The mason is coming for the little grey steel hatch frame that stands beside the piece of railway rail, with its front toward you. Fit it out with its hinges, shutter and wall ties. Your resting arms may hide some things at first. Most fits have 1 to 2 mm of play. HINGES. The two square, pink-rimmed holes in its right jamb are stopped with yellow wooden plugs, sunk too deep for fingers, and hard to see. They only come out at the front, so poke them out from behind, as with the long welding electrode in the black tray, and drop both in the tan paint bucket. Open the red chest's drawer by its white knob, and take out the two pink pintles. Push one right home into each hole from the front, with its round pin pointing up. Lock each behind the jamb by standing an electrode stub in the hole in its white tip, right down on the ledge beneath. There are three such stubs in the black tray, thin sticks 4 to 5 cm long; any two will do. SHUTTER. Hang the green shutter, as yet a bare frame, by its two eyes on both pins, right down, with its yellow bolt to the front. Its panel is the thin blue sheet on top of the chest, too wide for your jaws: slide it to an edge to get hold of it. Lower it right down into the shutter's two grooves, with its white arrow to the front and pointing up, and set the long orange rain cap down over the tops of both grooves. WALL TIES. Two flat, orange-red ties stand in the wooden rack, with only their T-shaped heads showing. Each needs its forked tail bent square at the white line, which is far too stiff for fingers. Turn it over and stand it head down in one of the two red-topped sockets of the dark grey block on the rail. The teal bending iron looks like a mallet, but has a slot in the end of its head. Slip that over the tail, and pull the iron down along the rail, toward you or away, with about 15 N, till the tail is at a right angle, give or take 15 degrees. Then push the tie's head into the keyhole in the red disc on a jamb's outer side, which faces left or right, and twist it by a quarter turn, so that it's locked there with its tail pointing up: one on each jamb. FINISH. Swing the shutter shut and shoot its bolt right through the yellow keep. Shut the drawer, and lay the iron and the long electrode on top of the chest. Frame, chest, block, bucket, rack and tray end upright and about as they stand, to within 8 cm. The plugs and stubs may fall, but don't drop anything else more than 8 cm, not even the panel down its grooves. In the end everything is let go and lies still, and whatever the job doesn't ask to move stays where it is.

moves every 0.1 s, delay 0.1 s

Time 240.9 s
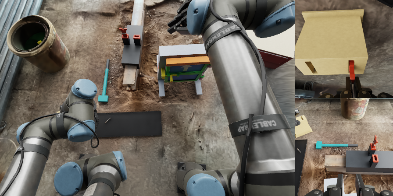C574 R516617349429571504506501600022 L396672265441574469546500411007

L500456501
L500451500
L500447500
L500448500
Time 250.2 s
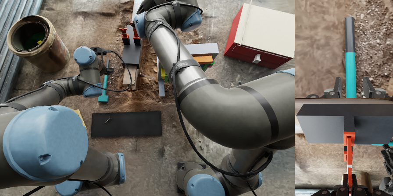C574 R478649381436577506492501400006 L430702344495597524600506499036

R500512500
R500511500
R500511499
R500512499
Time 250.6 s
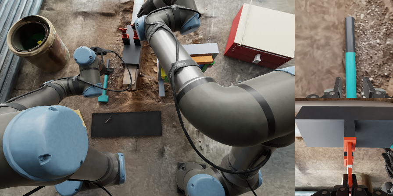C574 R478653382436577506492501400006 L430702344495597524600506499036

R500512500
R500511500
R500510500
R500510499
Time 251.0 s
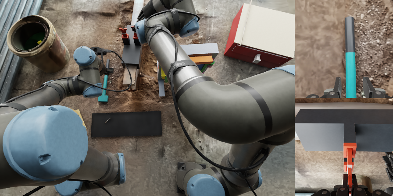C574 R478657382436577506492501400006 L430702344495597524600506499036

R500507500
R500504500
hold
hold
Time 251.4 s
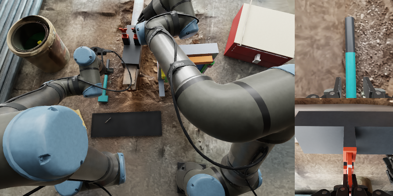C574 R478659381436577506492501400006 L430702344495597524600506499036

hold
L499504500
L499507501
L499510502
L499510502
L499510502
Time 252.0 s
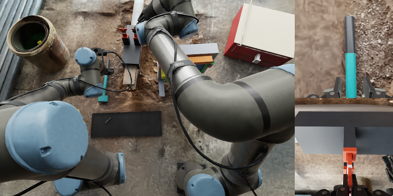C574 R478659381436577506492501400006 L429705344495597524600506499036

L499510502
L499508501
L499506501
L499504500
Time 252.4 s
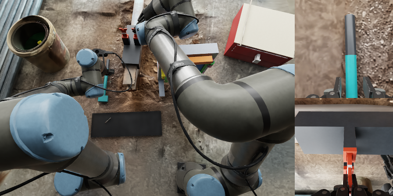C574 R478659381436577506492501400006 L429708345495597524600506499036

L499503500
L499502500
L499502500
L499502500
